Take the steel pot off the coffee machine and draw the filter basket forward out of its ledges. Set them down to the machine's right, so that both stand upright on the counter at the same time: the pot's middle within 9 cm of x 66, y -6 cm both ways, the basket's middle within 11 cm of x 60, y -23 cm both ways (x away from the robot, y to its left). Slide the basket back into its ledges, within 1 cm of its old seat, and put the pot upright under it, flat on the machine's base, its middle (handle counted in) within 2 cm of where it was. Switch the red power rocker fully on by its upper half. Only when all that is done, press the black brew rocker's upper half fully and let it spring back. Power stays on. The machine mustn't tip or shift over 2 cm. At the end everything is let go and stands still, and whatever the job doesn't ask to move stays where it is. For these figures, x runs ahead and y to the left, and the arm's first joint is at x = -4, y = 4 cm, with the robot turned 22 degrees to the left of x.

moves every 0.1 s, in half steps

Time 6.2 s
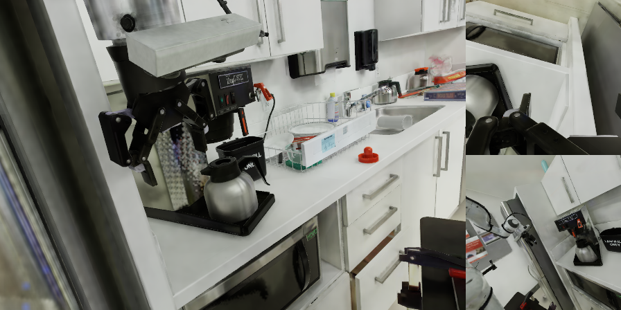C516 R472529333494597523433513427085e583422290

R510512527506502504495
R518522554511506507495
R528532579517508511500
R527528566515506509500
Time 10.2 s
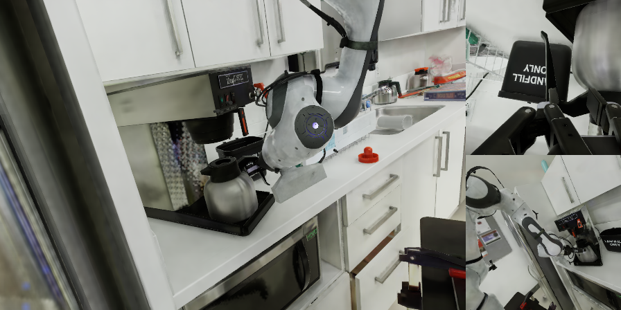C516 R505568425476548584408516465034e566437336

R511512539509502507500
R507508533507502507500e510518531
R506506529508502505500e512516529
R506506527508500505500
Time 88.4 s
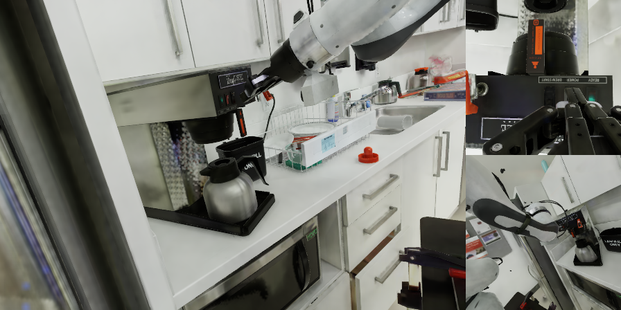C516 R500514404430542558436500423000e632442327

R482492519e513528533
R482494519
R483492517
R484492519
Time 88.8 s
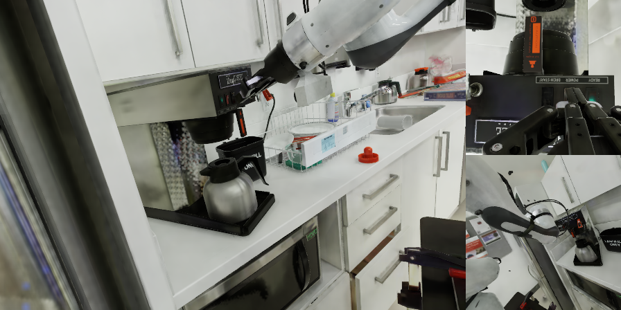C516 R497514406430543557437500423000e633445330

R487490517e510524525
R491492515e510520519
R495492512
R499492510
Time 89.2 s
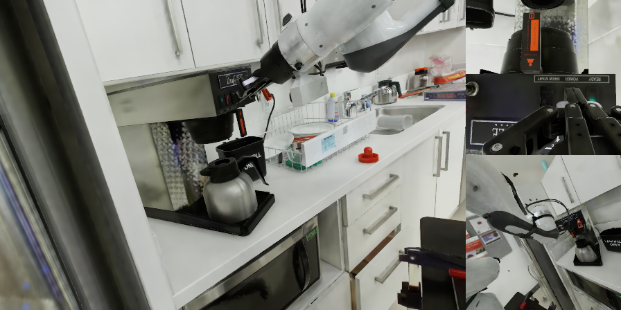C516 R495514407430543557437500423000e633447333

R503492510
R503492508
R501494508
R502496506
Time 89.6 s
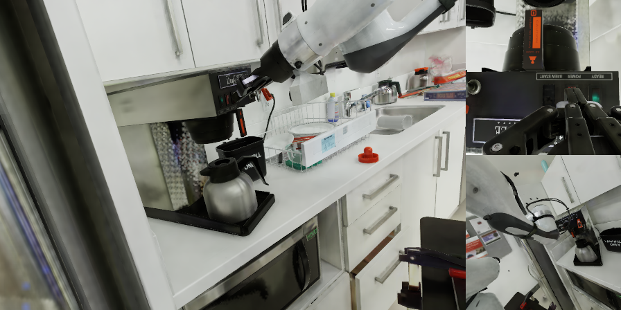C516 R496513407430542558436500423000e634448333

hold
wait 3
R494500503
R489500507
R487500509
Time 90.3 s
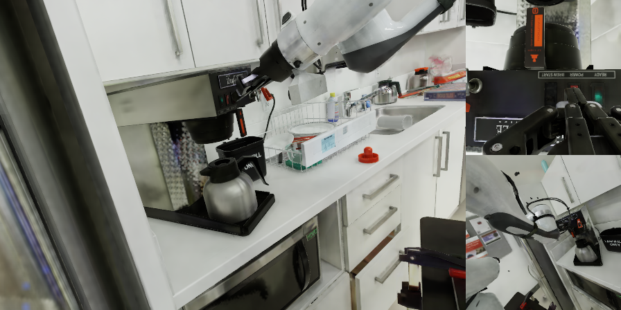C516 R495513408430542558436500423000e634448334

R485500509e498512520
R487500507e501514518
R488500505
R490498505
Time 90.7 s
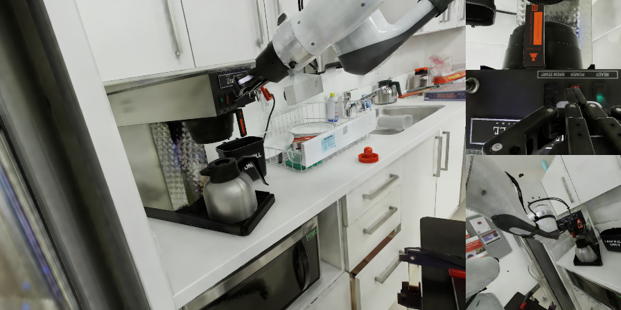C516 R494513409431543558436500423000e633449336

R492498505
R492496505
R492496503
R490496503e503514512
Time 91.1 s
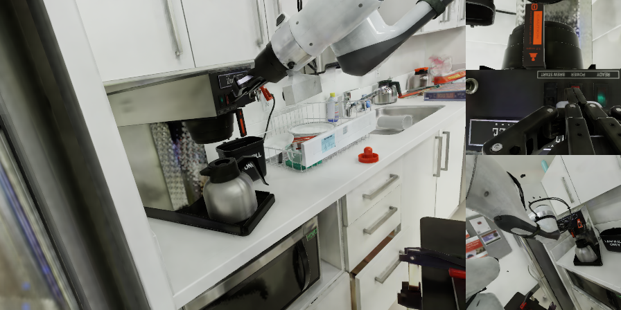C516 R493513410431543558436500423000e633450337

R492496503e505514512
R492496503
R494496502
R496496502
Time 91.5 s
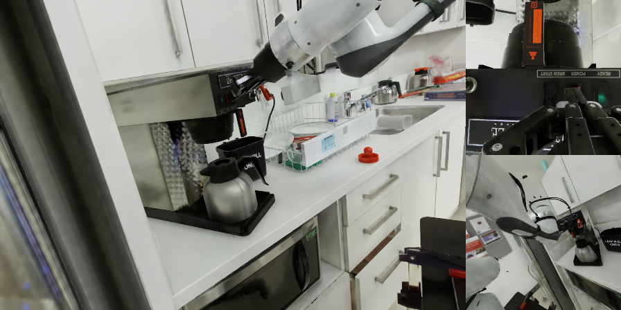C516 R493513410431543558436500423000e634451338

R496496502
R496496502
R496496502
R496496502
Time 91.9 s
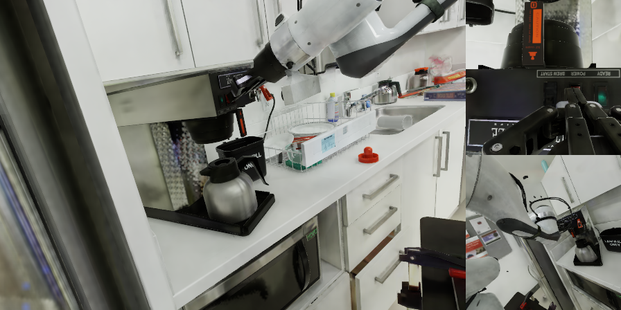C516 R493513410430543558436500423000e634452337

R496496502
R496496502
R496496502
R496498502
R496498502
R517498491
R538500481
R557500487
R569502492
R569506494e553520460
R554506498e542520475
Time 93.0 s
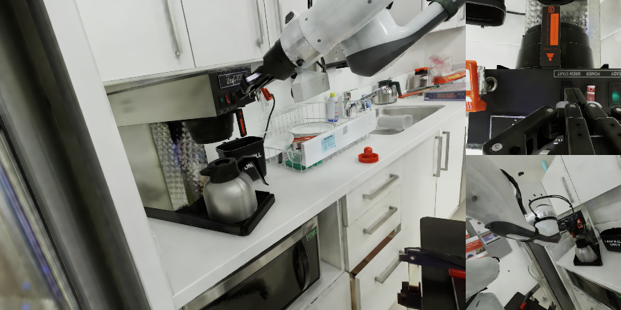C516 R499512412432542559435501424000e638453335

R536504501500494500500
R524506498498494502500
R510506497498494502500
R502504496498494500500
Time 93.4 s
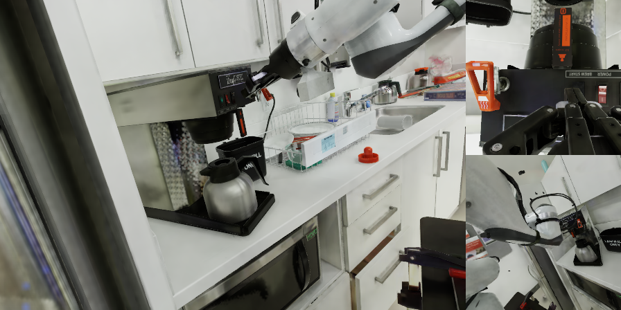C516 R502513414431542560435501424000e641455335

R494504496498494500500
R490504495498494500500
R488506497498494500500
R494508496
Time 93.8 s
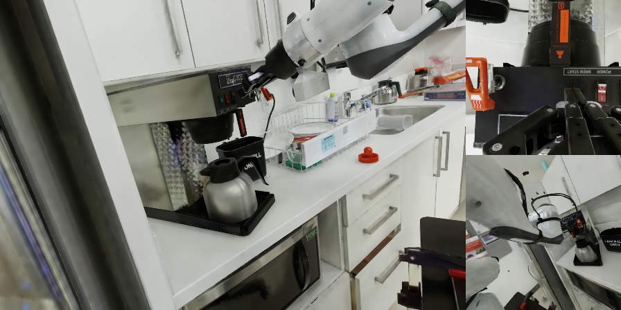C516 R499512415431541559435501424000e639456337

R500508494
R507508493
R511508493
R513508493
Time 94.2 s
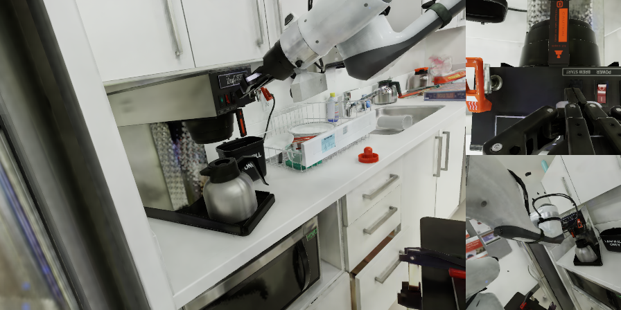C516 R498512415430541559436500423000e639456338

R511506491
R511504493
R510502495
R508502497
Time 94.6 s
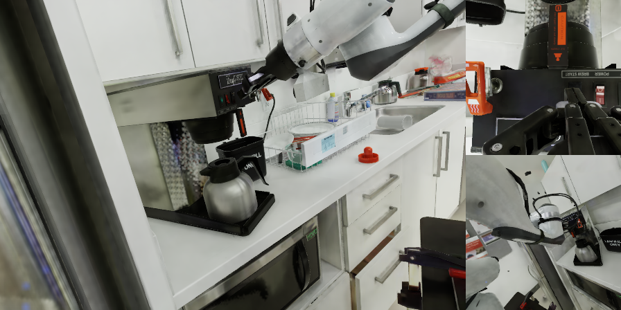C516 R499513415429542557437499423000e639456337

R504502496
R500502496
R498502496
hold
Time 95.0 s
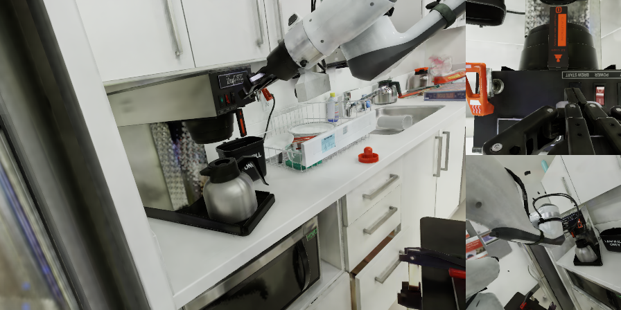C516 R500513414429542557437499422000e639456337

hold
hold
hold
hold
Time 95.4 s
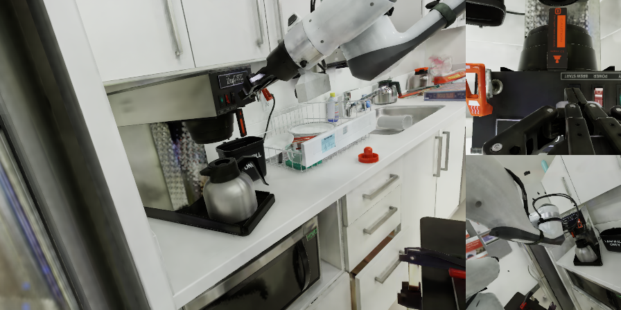C516 R500513414429542557437500422000e639455337

hold
hold
hold
hold
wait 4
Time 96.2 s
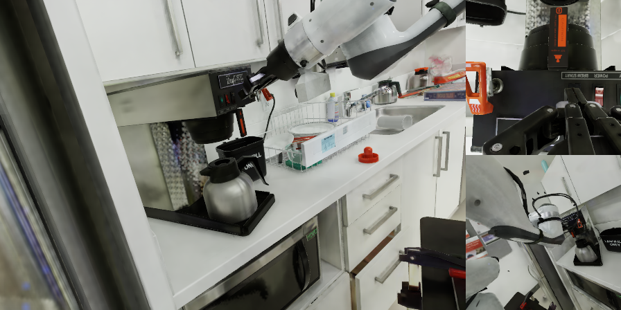C516 R500513414430542557437500422000e639455336

R496500502
R494500503
R489500507
R485500509
R481500510
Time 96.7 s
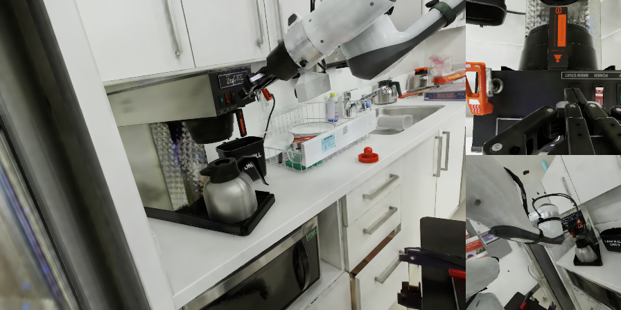C516 R499513414430542557437500422000e639455337

R479498512
R479500514
R481500514
R483502515
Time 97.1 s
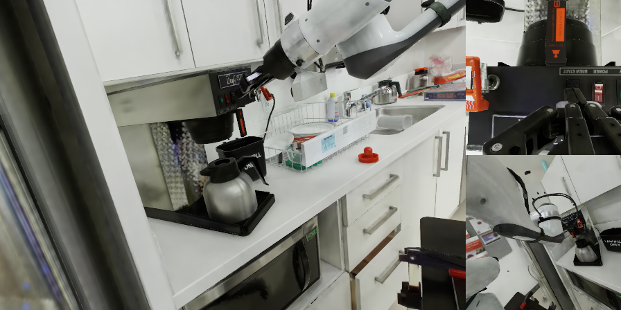C516 R498512415429541557437500422000e638455337

R485504513
R487506513
R487508513
R489508513
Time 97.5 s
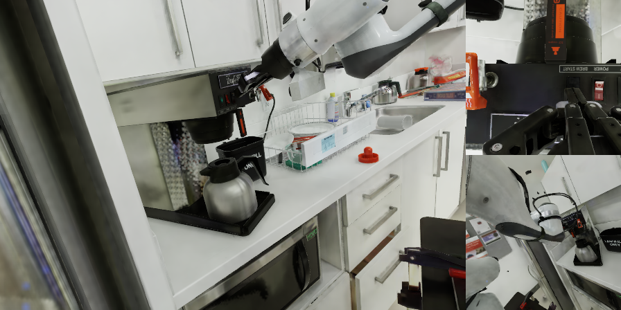C516 R497512415429541557437500422000e637455338

R489508511
R491508511
R491510509
R491510509
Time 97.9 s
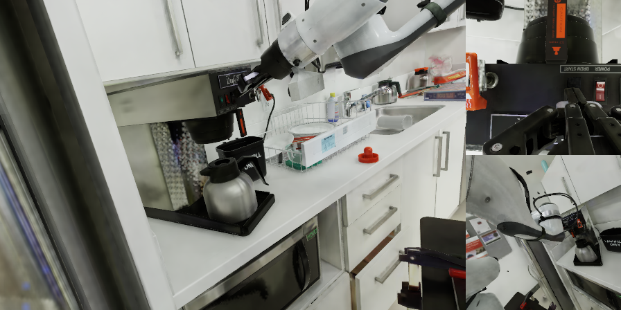C516 R497512416429541558437500422000e637455338

R491508507
R494508505
R496508504
R498508502
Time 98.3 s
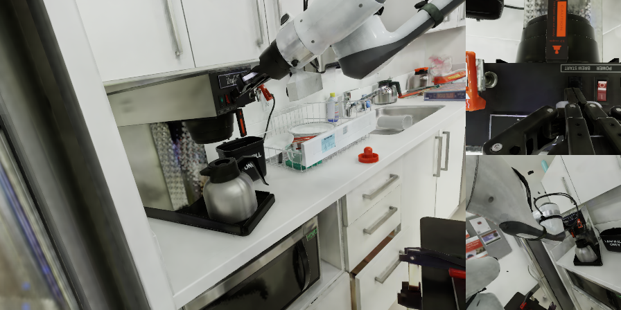C516 R496512416429541558437500422000e637455339

R498508502
R498508502
R498508502
R498508502
R498508502
R498508502
R498508502
R498508502
R517508491
R532508481
R538508477
R548506472493500493540
R549498468491500491540
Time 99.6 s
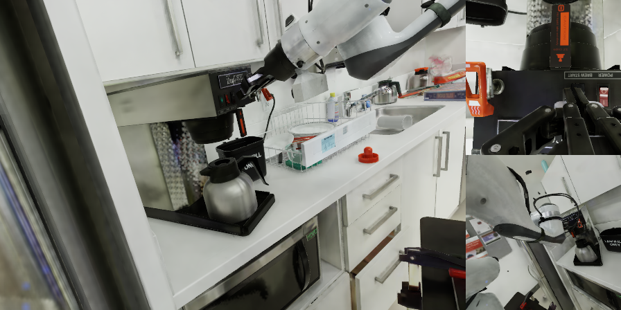C516 R499513416430542558436500423003e638455338

R545492466491498487540
R539494467493498485540
R535498469493496483540
R531500470493496485540
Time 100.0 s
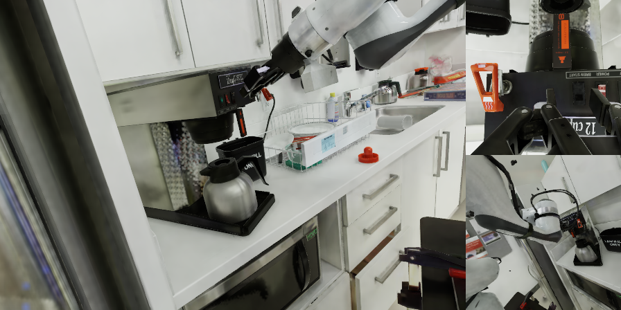C516 R504512413432548556435498424043e635446330

R528500472495496486540e465442443
R528498474495496488537
R526498476497496490528
R522498480497496492520
